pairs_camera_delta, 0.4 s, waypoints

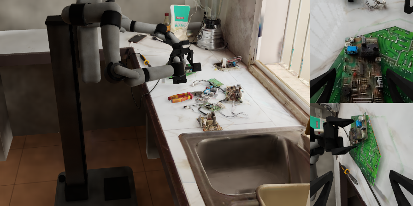R 122 -167 1972, 9 -5 99, 11 99 4, 89. L 164 -206 2135, 32 89 -33, -91 20 -36, 81. Base. Camera 814, 0 -89 -45

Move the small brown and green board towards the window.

R: position x=+1 y=-2 z=+1 rotation rx=-0.2 ry=+0.1 rz=+0.1 grip=-1 | L: position x=-1 y=+4 z=+3 grip=+2 | base forward=+0 left=+0 turn_left=+0.0
